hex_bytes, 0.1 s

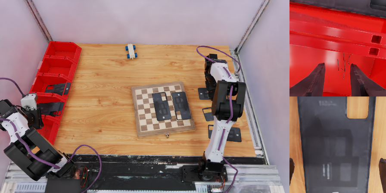R 381 963 575, 50 87 2, 0 2 -100, 92. L -492 923 363, -4 87 50, 100 -1 8, 26. Camera 992, 1 87 49, 100 -1 0

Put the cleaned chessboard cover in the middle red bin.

7FC80F8097FF80180C00083B80E7A0806807804B3E
